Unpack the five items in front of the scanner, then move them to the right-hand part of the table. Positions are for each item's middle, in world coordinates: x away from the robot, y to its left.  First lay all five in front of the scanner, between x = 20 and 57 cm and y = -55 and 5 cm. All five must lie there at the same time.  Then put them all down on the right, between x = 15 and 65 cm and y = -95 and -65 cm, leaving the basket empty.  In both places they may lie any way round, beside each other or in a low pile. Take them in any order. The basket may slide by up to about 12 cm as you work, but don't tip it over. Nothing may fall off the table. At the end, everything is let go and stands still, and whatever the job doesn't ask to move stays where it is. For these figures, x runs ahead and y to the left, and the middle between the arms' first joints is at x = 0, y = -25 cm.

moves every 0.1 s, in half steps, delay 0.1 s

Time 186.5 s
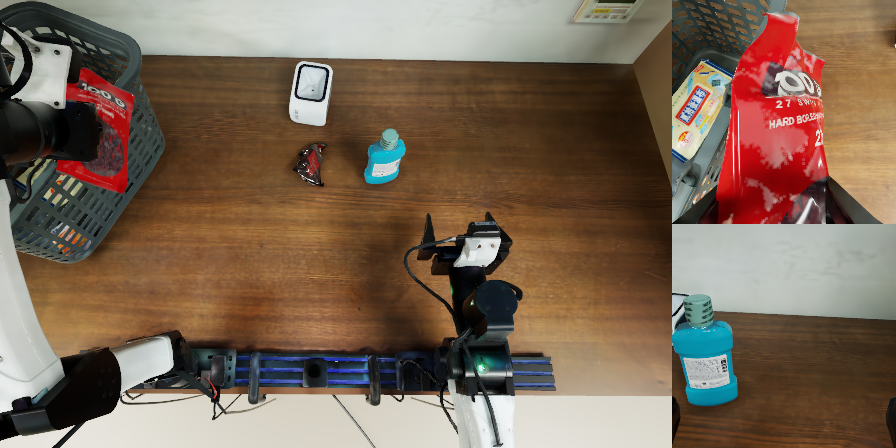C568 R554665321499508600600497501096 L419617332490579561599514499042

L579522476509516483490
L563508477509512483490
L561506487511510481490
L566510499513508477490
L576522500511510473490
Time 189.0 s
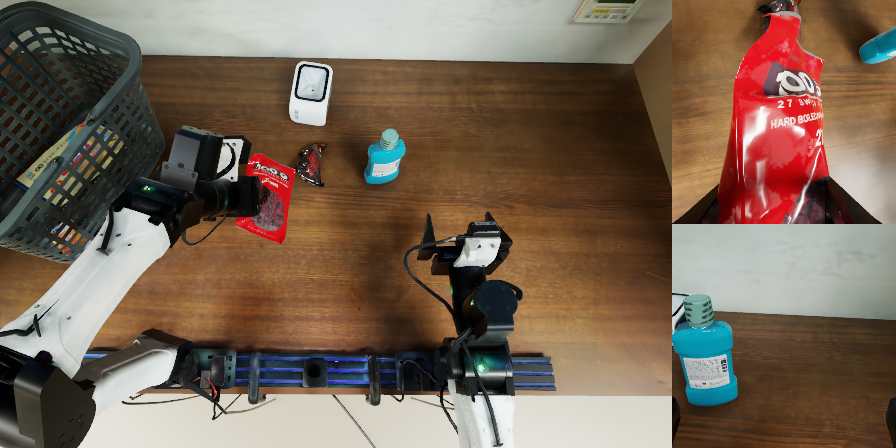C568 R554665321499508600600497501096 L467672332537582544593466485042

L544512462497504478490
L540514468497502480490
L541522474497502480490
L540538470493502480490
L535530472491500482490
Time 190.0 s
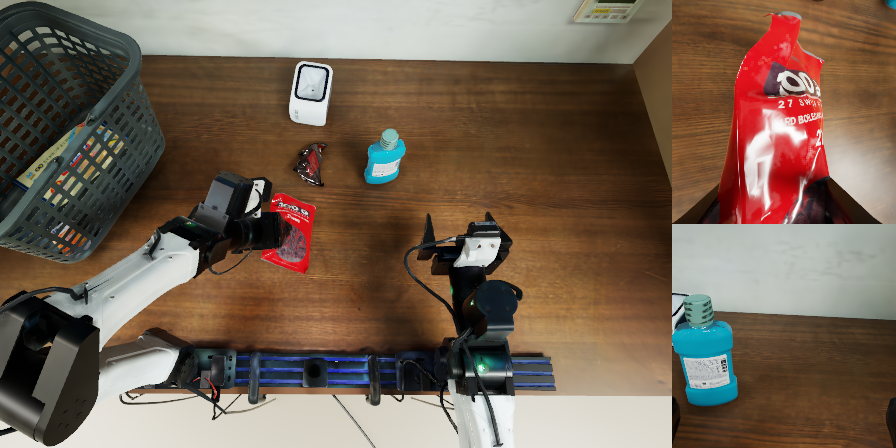C568 R554665321499508600600497501096 L475694324544582535589456492041

L524496493501502488490
L522494495501502488490
L522492495501502488490
L522492495501502488490
L522492495501502488490
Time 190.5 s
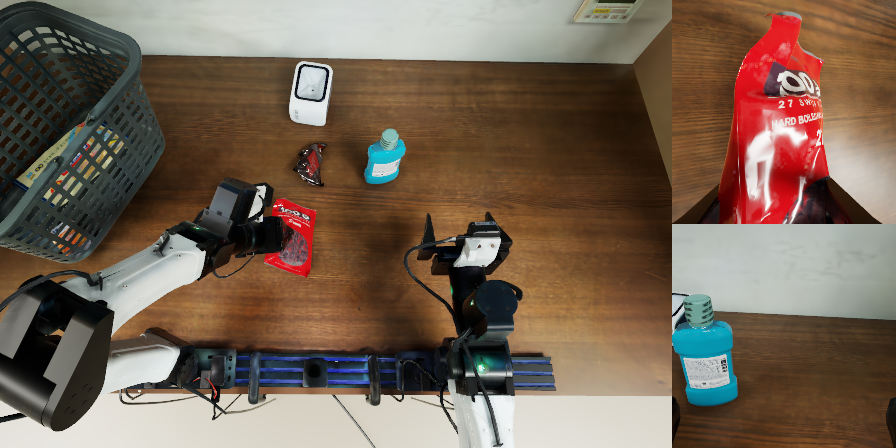C568 R554665321499508600600497501096 L476698324545582535589454494041

L520490491501504490490
L517490489500504492490
L515488489500504494490
L515488489500504494490
L515488489500504494490
L515488489500504494490
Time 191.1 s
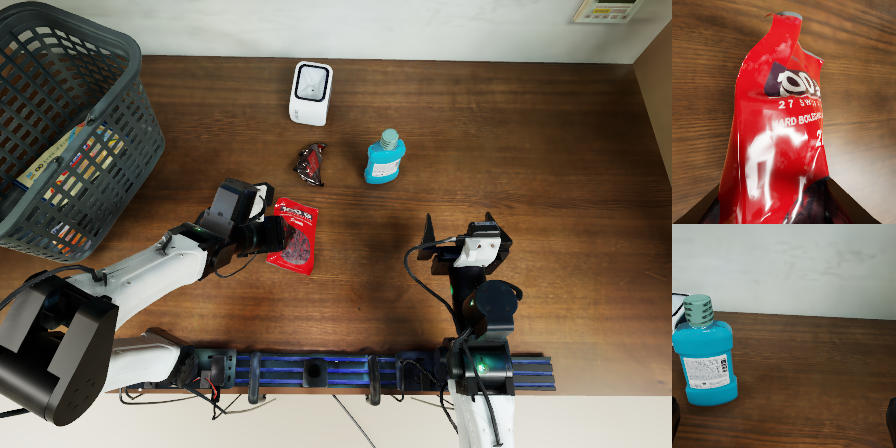C568 R554665321499508600600497501096 L477699324546581535588452494041

L512488491502504494490
L510488493
L504488496
L504488500
L502488504
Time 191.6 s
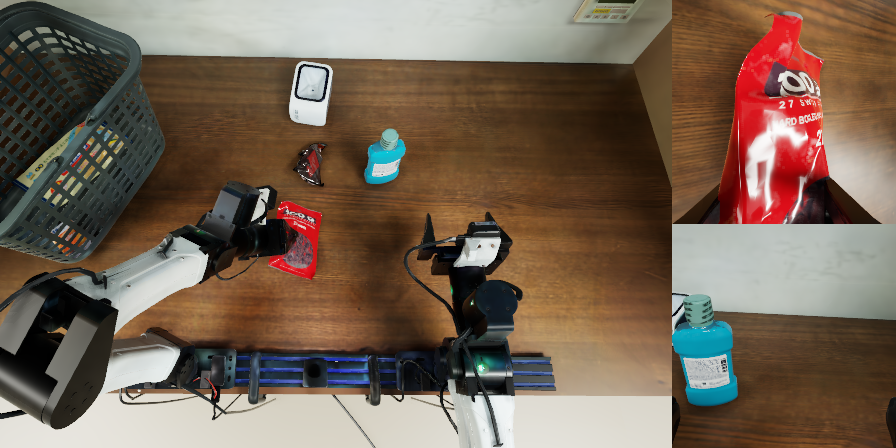C568 R554665321499508600600497501096 L478699322548581534587451493041

L502490506
L502492506
L500494506
L500494504
L500494504
L500496504
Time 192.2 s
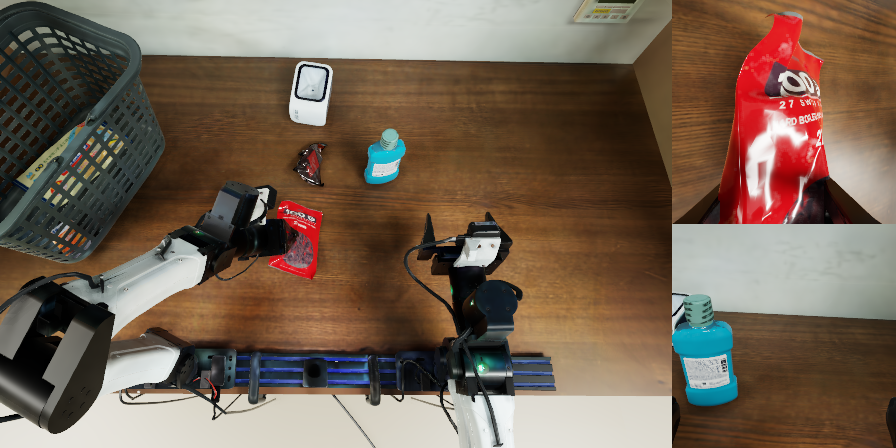C568 R554665321499508600600497501096 L478698322549580534586450493041

L500498504
L500498504
L500498504
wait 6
L502498502500500500540
L502498502500500500540
L500498504500500500540
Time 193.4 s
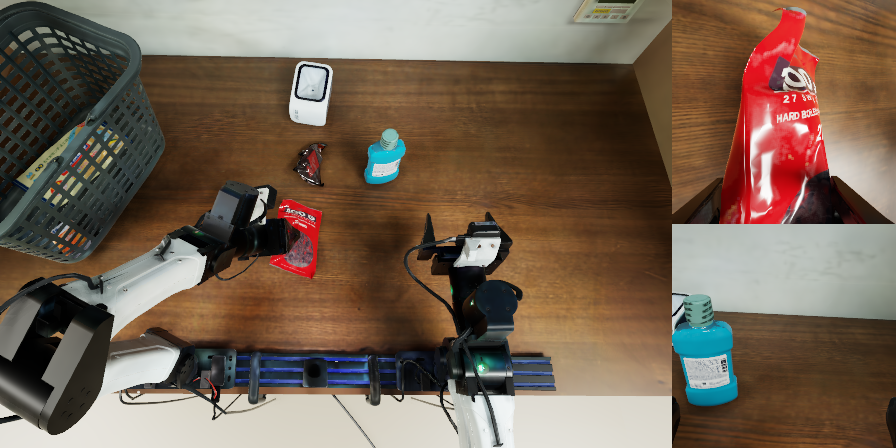C568 R554665321499508600600497501096 L478698322549580534586450493063

L500500504500500500518
L500500502500500502512
hold
hold
L496506498
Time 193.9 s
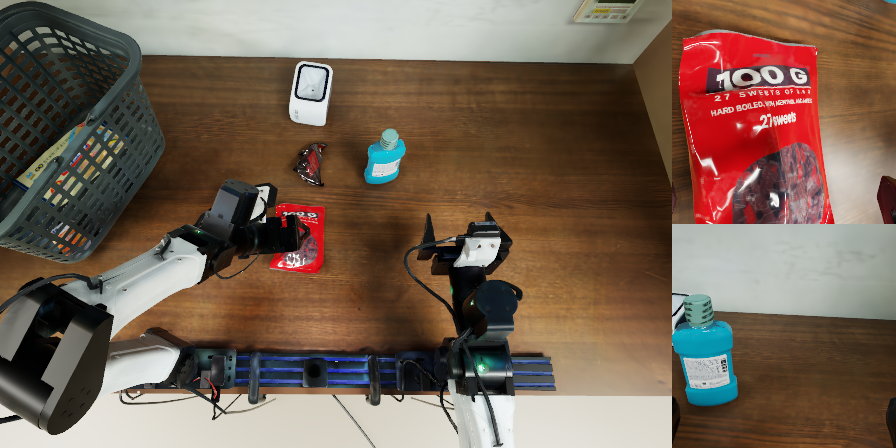C568 R554665321499508600600497501096 L479697323550579535586450492095

L496506498
L496506498
L496506498
L498504500
L498504498
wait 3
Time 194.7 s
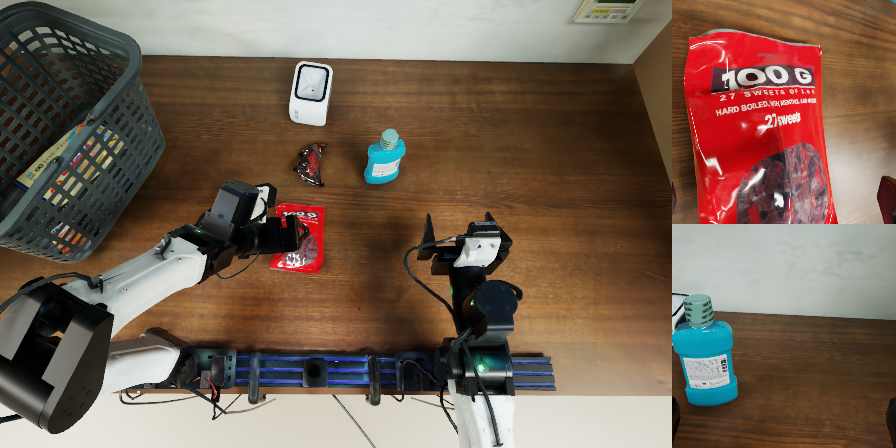C568 R554665321499508600600497501096 L478697323549580535587451493095

L498474500500498500481
L498444502500498500481
L483398521504490500490
L472362542512482499500
L449356551514476501500
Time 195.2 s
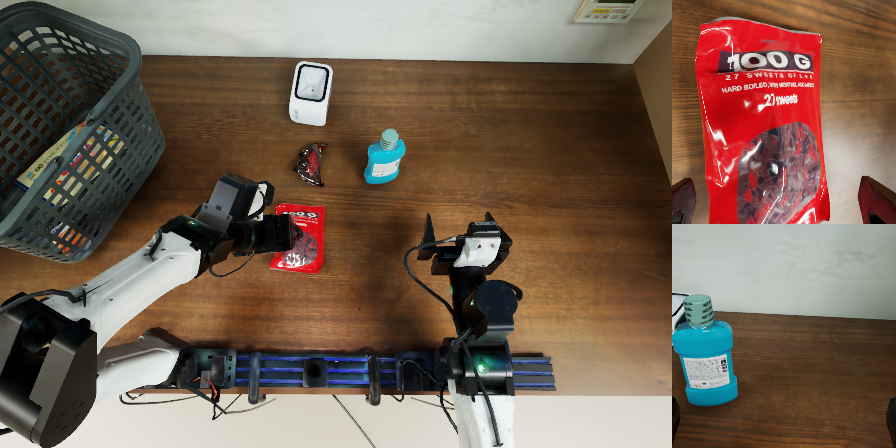C568 R554665321499508600600497501096 L476690321545584530589454496077

L431366556514472505500
L415378553514470507500
L408382549515472509500
L404384543517472511500
L402384539517474511500
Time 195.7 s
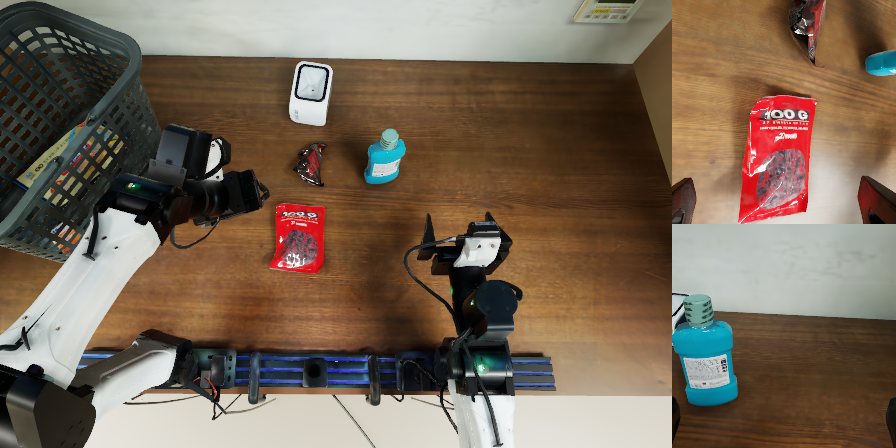C568 R554665321499508600600497501096 L462666330534585540590459513077

L398388531515474513500
L395390530515474513500
L391398528513474515500
L389408526509472516500
L383416522507472516500
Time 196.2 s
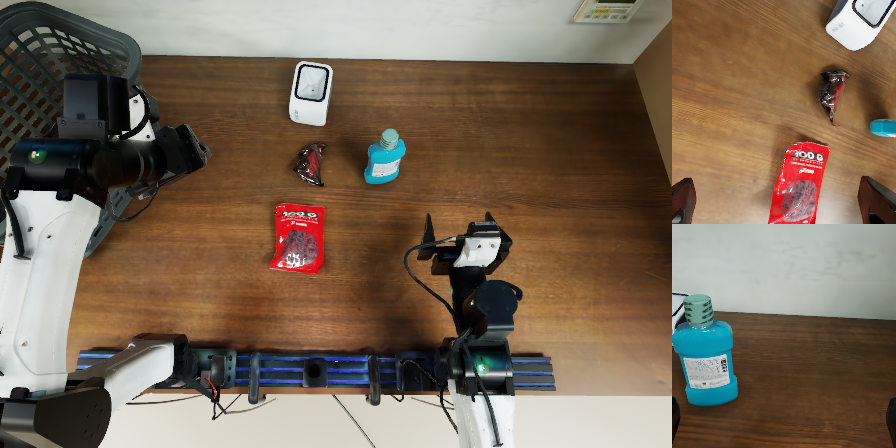C568 R554665321499508600600497501096 L441643336518585550589464529077

L381418520507472514500
L389436518507476514500
L403450515505480512500
L412462511501482510500
L436474509500488508500
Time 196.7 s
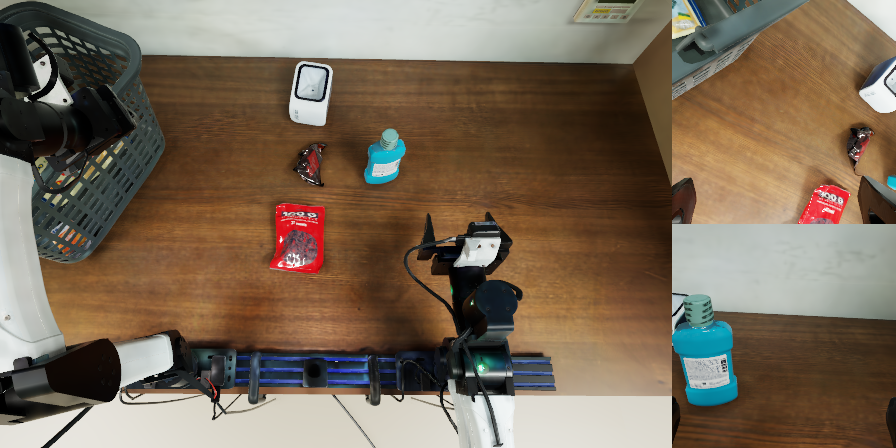C568 R554665321499508600600497501096 L417628340500584554584471546077

L432482508500488506500
L424488506498486504500
L408488507498482504500
L434492505498488504500
L434502503496490502500
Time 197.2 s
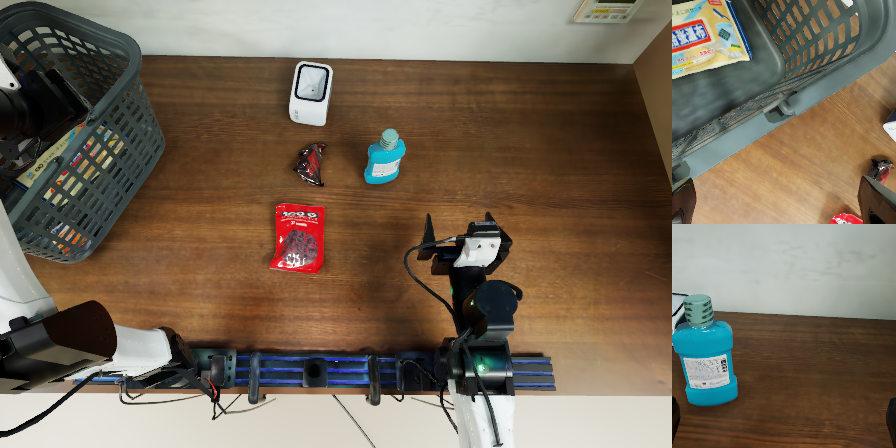C568 R554665321499508600600497501096 L403626341492585552579474555077

L428510504492488502500
L412518505490486501500
L436518503492490500500
L440526501492490498500
L438532497490490499500
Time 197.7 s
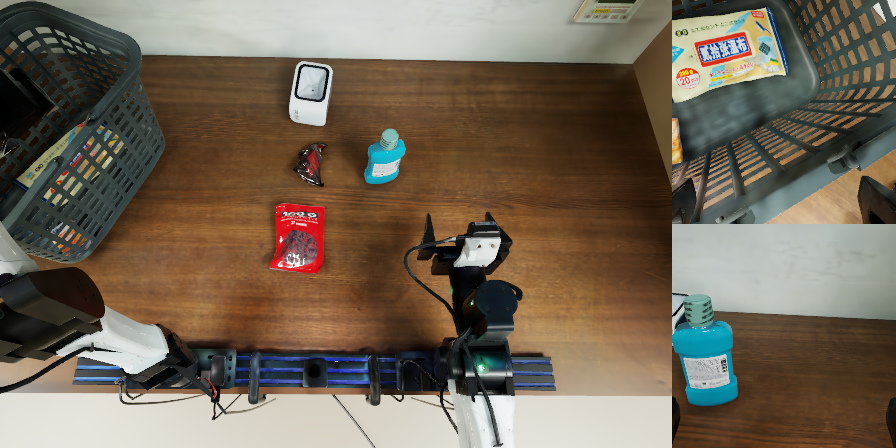C568 R554665321499508600600497501096 L390629343488588546574477563077

L426542498488488497500
L442536497488492497500
L448544495488492495500
L448548493488492495500
L439558489484490493500
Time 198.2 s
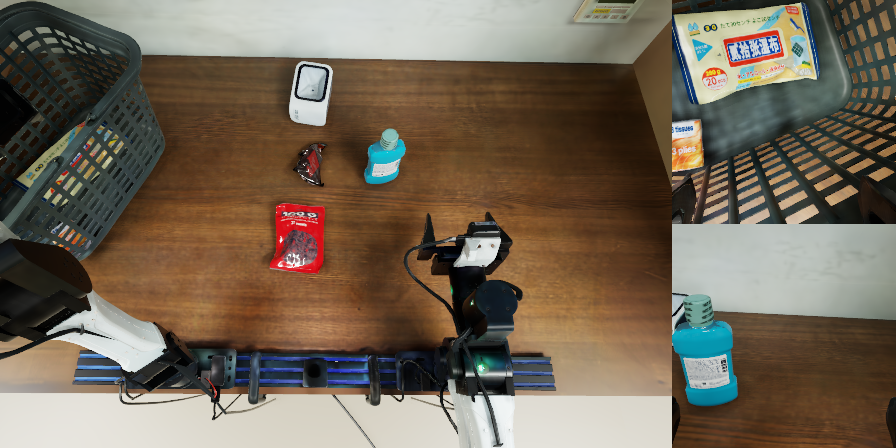C568 R554665321499508600600497501096 L379638343489592537569480570077

L452550493486494495500
L455554488486494493500
L459558484484494493500
L455572478479492491500
L463562482483494491500
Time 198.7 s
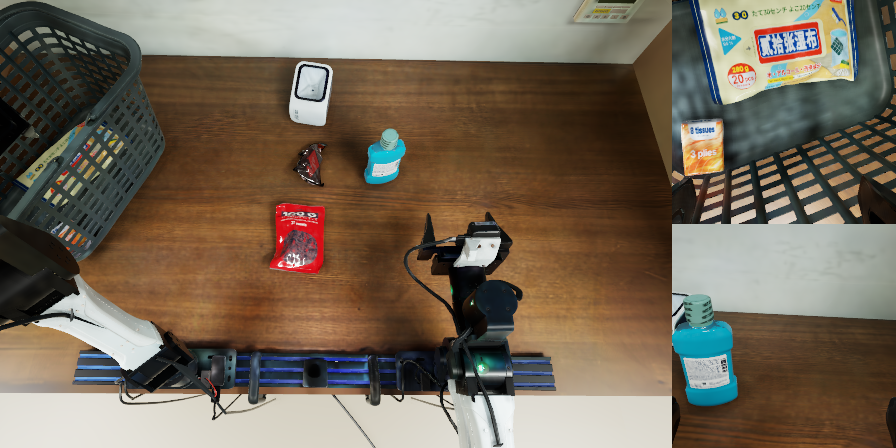C568 R554665321499508600600497501096 L370649342492596527565484574077

L471568476481496489500
L476574469479496487500
L476592463473496485500
L482580469477496485500
L488582465475496485500
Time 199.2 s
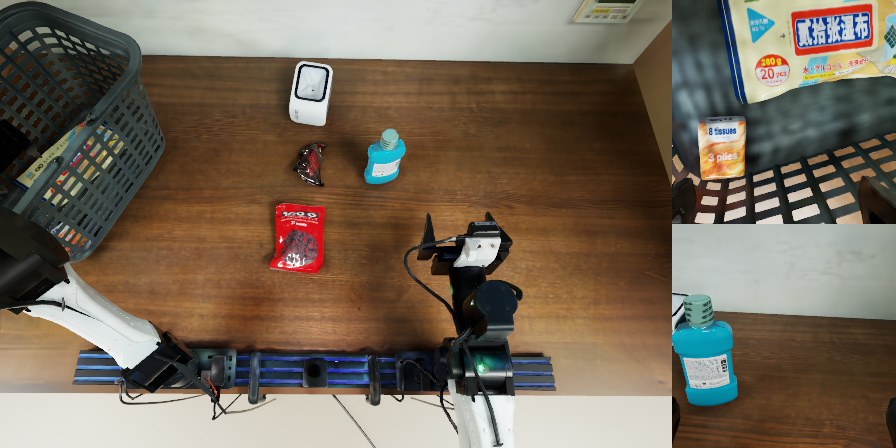C568 R554665321499508600600497501096 L365663338499599513562490578077

L492582460475496485500
L494590454473496483500
L494580458477496485500
L498570462479498487500
L500558466483498489500
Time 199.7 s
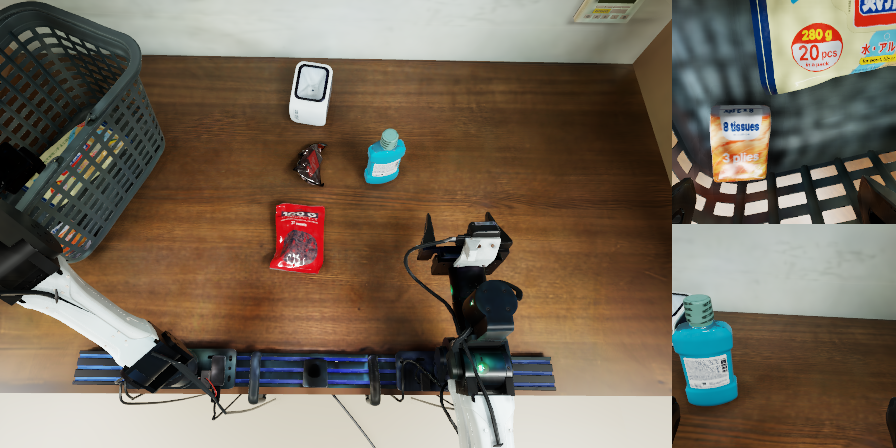C568 R554665321499508600600497501096 L364675333507600501560495580077

L500554468485498491500
L500552470485498491500
L501546472487498491500
L499542474490498493500
L499538474490498493500
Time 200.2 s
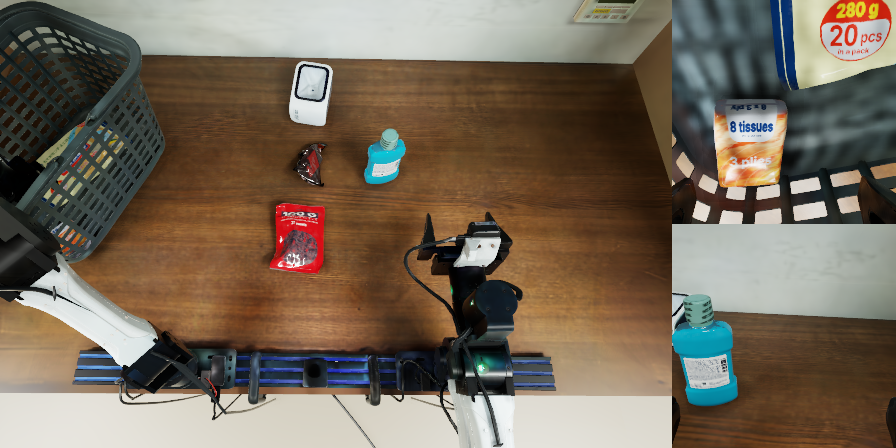C568 R554665321499508600600497501096 L365682330511599494560498580077

L499536476490498493500
L501536476490498493500
L503536476490496493500
L501532478492496492500
L499526480494496494500
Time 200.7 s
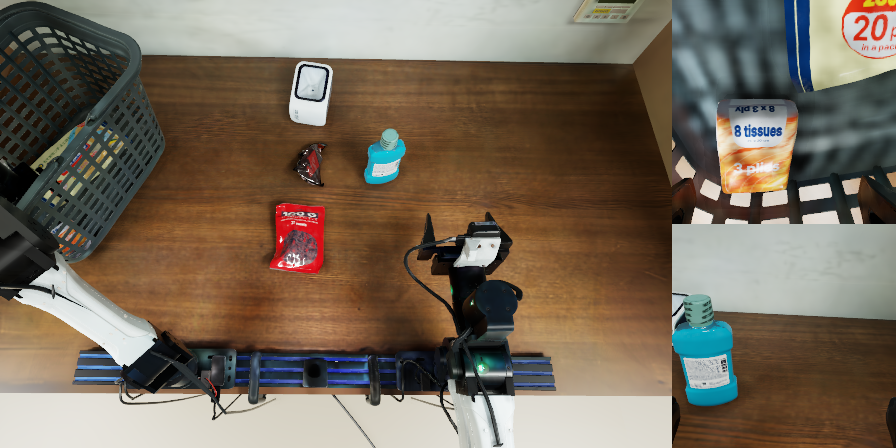C568 R554665321499508600600497501096 L365685328513599490561500580077

L499522482496496496500
L499520484496498496500
L501518484496498496500
L499516484496498496500
L499514488
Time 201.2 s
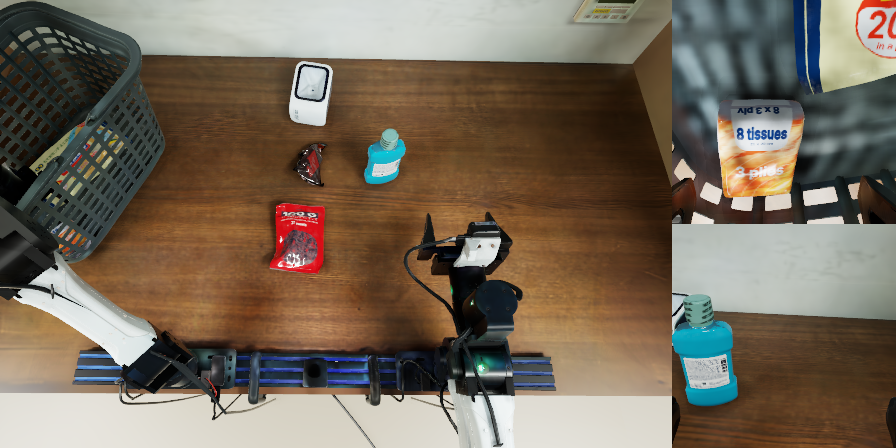C568 R554665321499508600600497501096 L365687327514598489560500580077

L500508492
L502506496
L500504498
hold
hold
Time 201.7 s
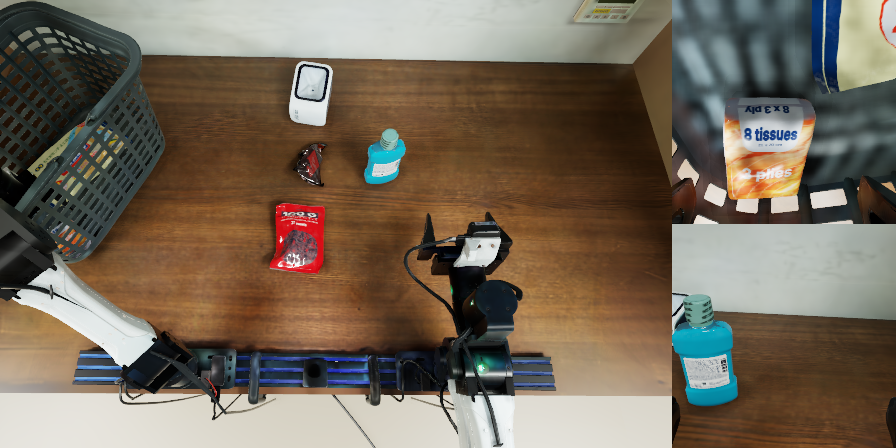C568 R554665321499508600600497501096 L365688326515598488560501580077

hold
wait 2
L502518494500502500500
L501534486500506500500
L505538480498508498500
L503518484500506500500
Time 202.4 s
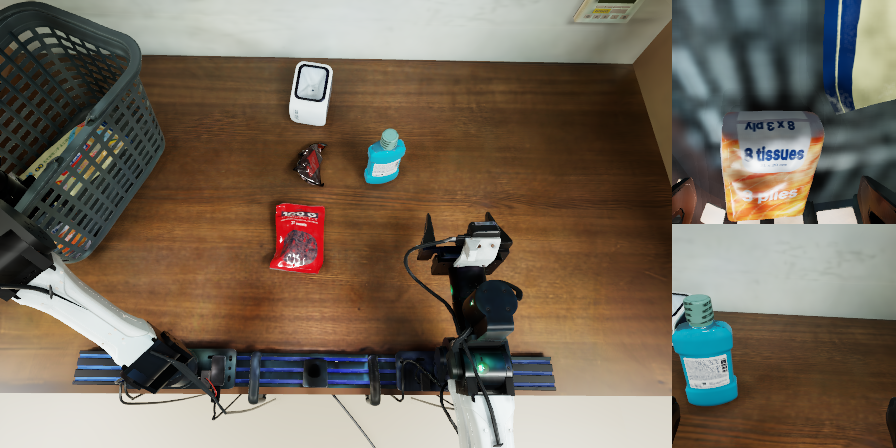C568 R554665321499508600600497501096 L365693326515598488561500579077

L501514486
L501512486
L501510486
L499506486
L499504488
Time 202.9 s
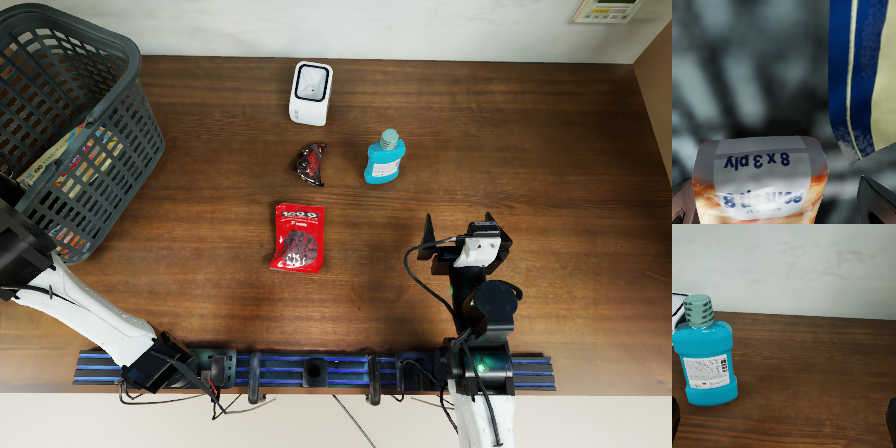C568 R554665321499508600600497501096 L366699325515598489562499578076

L497504488
L497506488
L499504488
L497498488
L497494490
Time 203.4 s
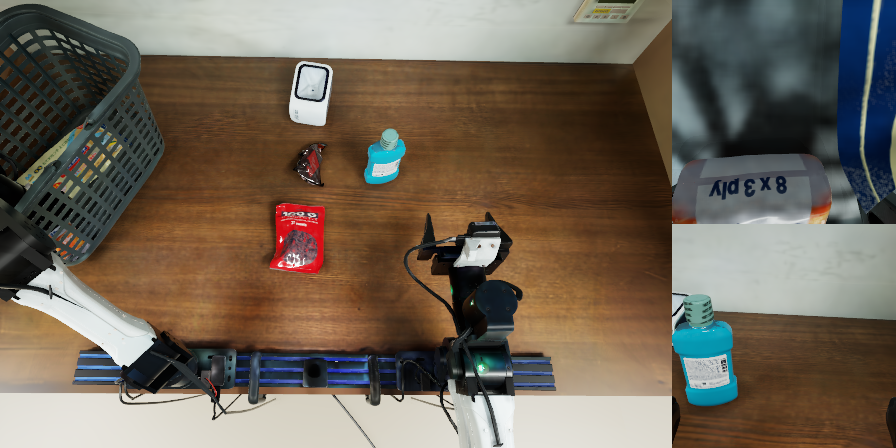C568 R554665321499508600600497501096 L366701324515598489563499578076

L497492490
L497492490
L497492490
L497492490
L497492490
L497492490
L497492490498500502460
L496492492498500502460
L498492502500500502460
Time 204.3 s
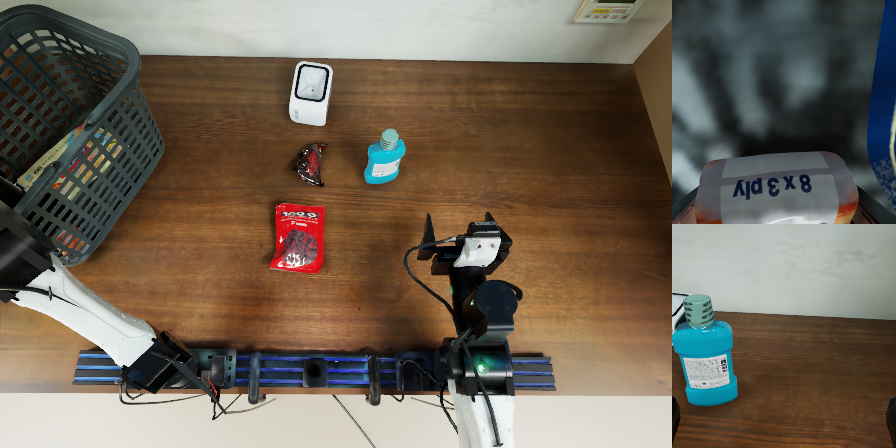C568 R554665321499508600600497501096 L366702323515598488562500578053

L502492508502502502460
L502492508502502500460
L502492508502502500460
L503494510
L501494510
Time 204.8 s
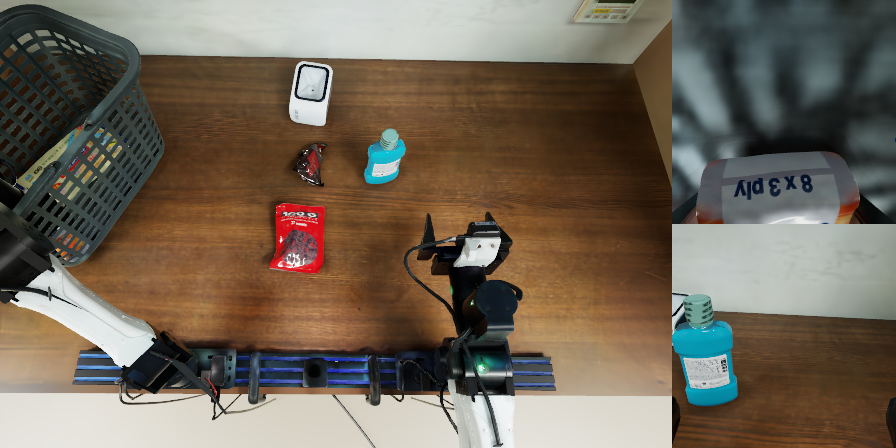C568 R554665321499508600600497501096 L366701322515598487562501578050

L501494510
L500494508
L498494508
L498494508
L498494508
L498496506
L498496506
L498498506
L500498504
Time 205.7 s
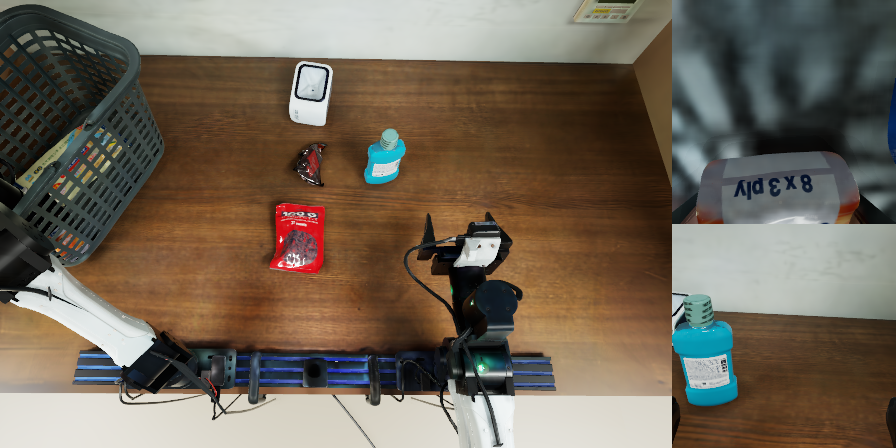C568 R554665321499508600600497501096 L365701322514598487562501578050

hold
hold
hold
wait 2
L498476506502498502490
L495448510504498506490
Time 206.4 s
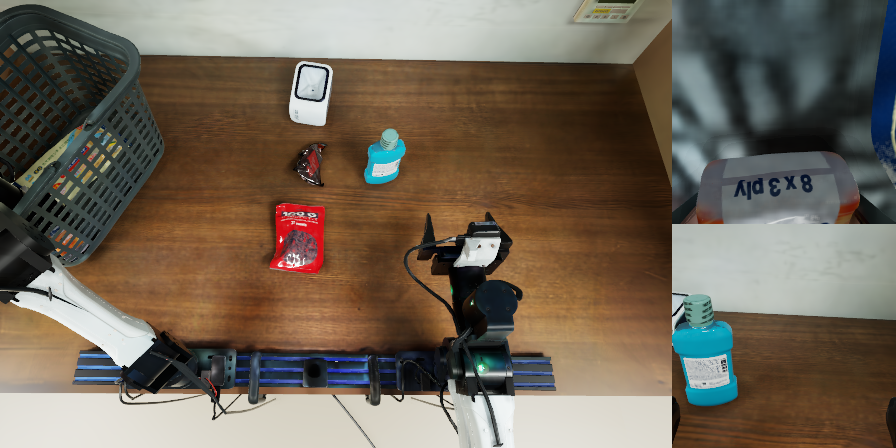C568 R554665321499508600600497501096 L366700322514598488562501578050

L484408531513496513490
L472382548521494523490
L471370556527492527490
L477370551527490525490
L484374547527490523490
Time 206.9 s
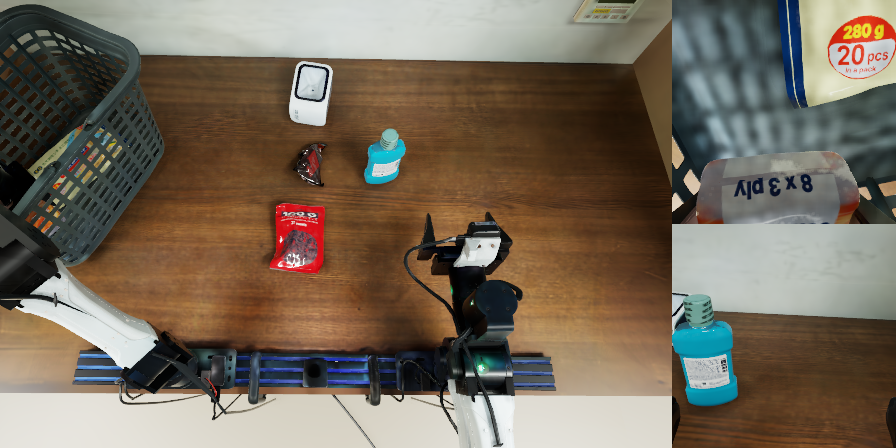C568 R554665321499508600600497501096 L361677331501600501562499578050

L486376547529488522490
L492376546531488522490
L494372546533486522490
L503372548535486522490
L509374550537484520490
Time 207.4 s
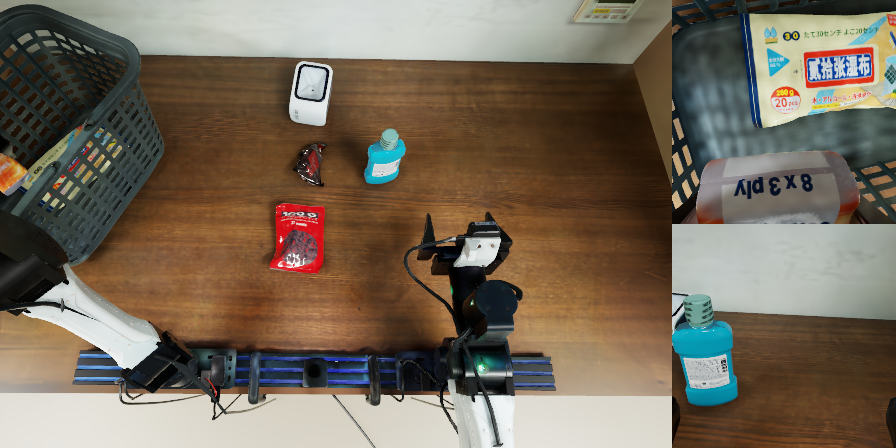C568 R554665321499508600600497501096 L360652340484597521560492580050

L530380544535486516490
L548384538535486512490
L573398522528488507490
L589406509524488503490
L588434497518488499490
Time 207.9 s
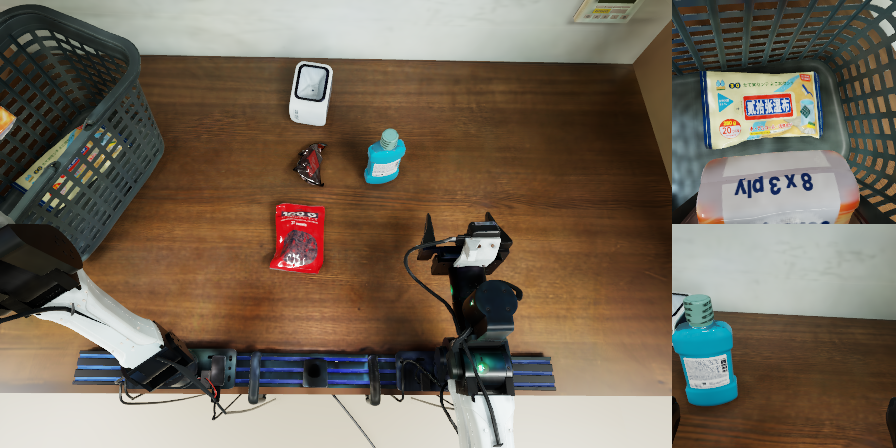C568 R554665321499508600600497501096 L371627349473587542559480578050

L576456494512488497490
L569476486506488494490
L542502490498488492490
L542516494493488490490
L552524493491490490490
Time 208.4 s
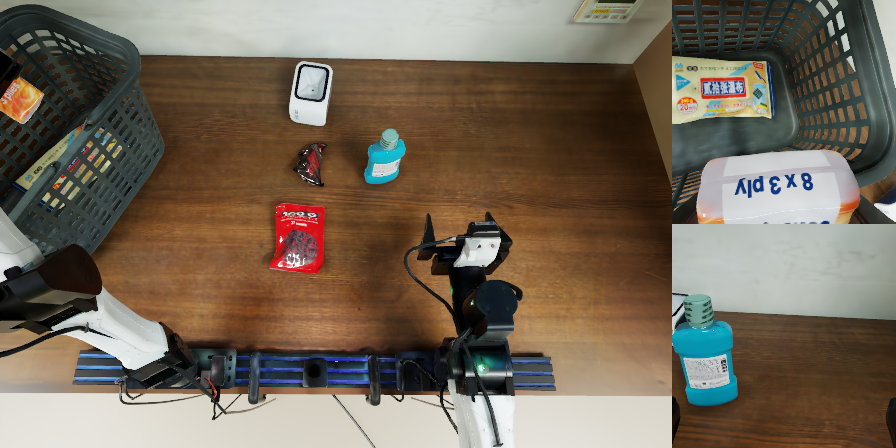C568 R554665321499508600600497501096 L389614348474581552559471575050

L570524492491492488490
L548520489494492492490
L544526492491490490490
L550538495487490489490
L566548501485492487490
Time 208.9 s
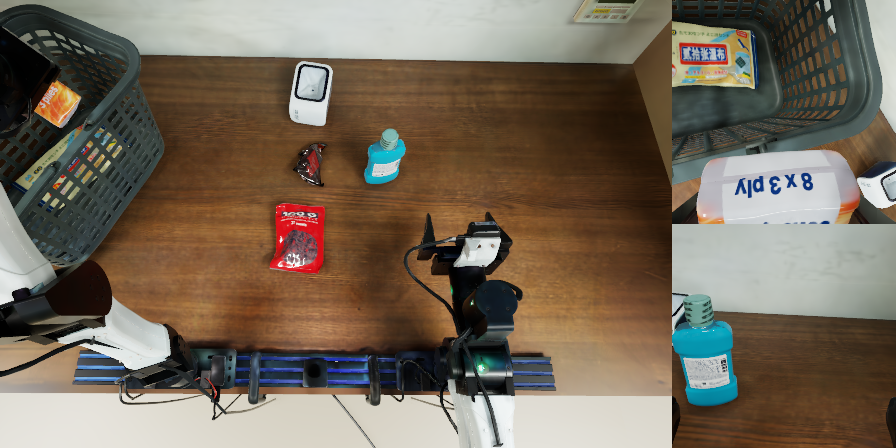C568 R554665321499508600600497501096 L403615346480583551558468575050

L544542500487492491490
L542544498487490491490
L548548497486490493490
L562554501483492491490
L540546504486492493490
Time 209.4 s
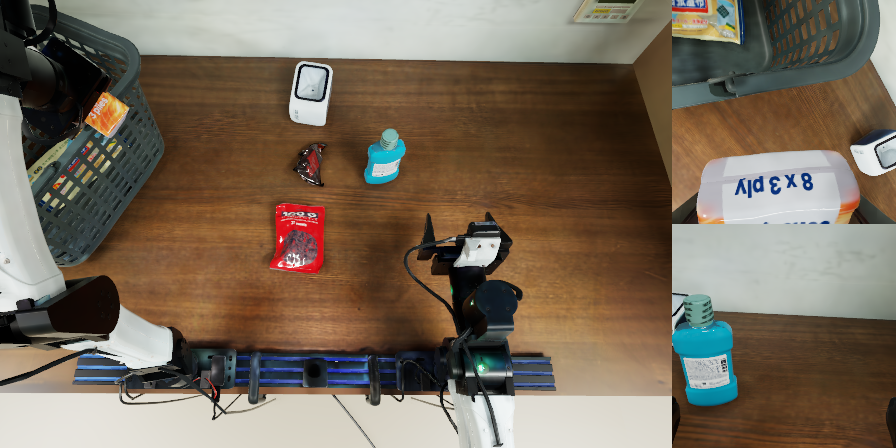C568 R554665321499508600600497501096 L420621345488588546558468575050

L538548504486490495490
L546554504486490495490
L562562503484492493490
L540550504486490495490
L538550502486490497490
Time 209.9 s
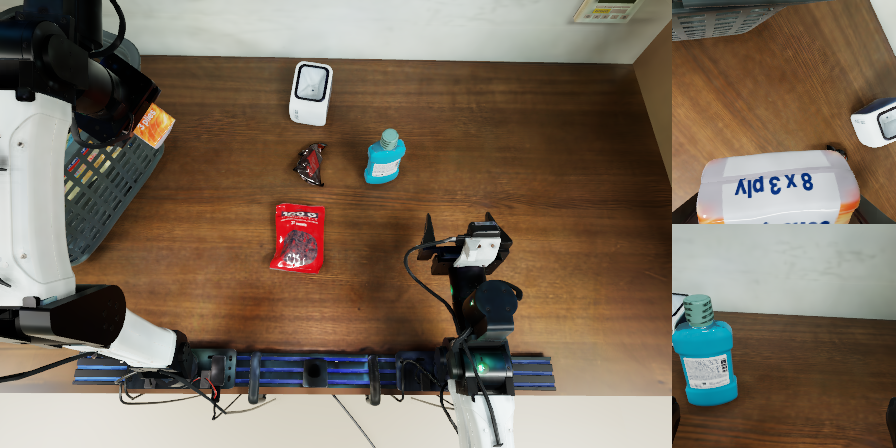C568 R554665321499508600600497501096 L431628345494591540557470577050

L546554502486492497490
L562566501482494495490
L542552502486492497490
L542554500486490497490
L550560501484490497490
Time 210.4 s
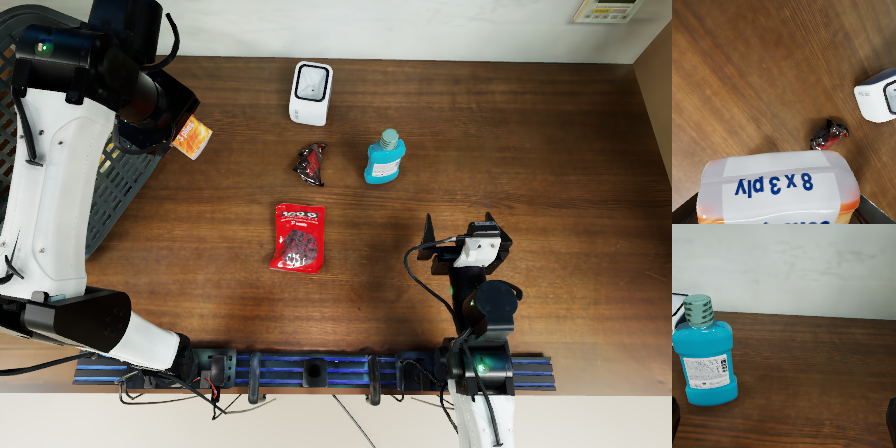C568 R554665321499508600600497501096 L444634344498594535556472578050

L564570497480492497490
L544560502484492499490
L546566502482492499490
L552572501480492497490
L568582496478494497490
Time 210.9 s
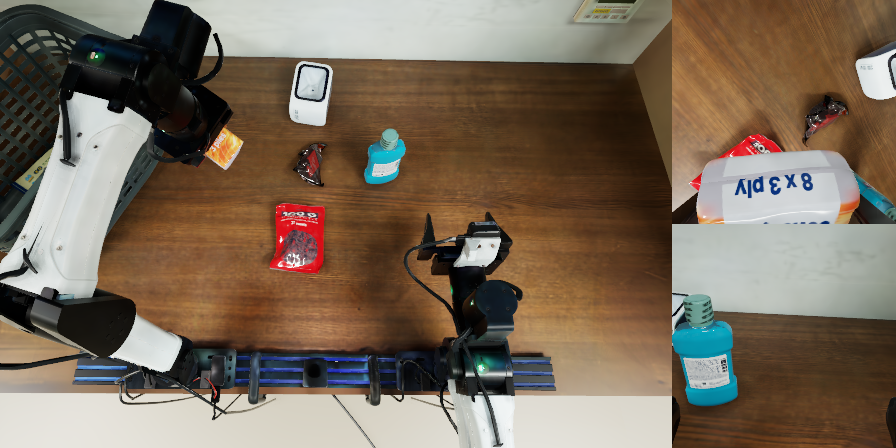C568 R554665321499508600600497501096 L455639342502595531556473579050

L550574499478492499490
L550574495478492499490
L556574495480492499490
L570582490478492497490
L550574493478492499490
